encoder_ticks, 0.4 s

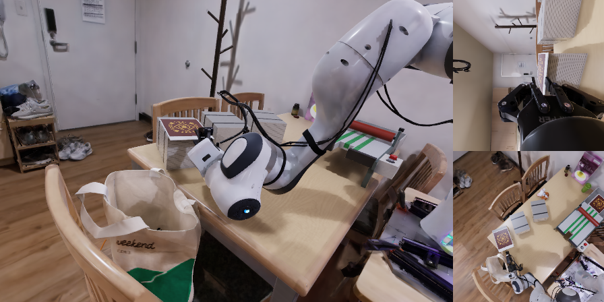R joints 53 55 -9 -93 -102 104 62, 668 349 147, 91 -40 3, 3 -1 -100, 31. Camera 152 821 439, 58 -70 -42, -71 -68 15
2652,2671,1951,995,883,3229,2750,31

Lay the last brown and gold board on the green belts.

2645,2697,1955,1022,892,3248,2737,30
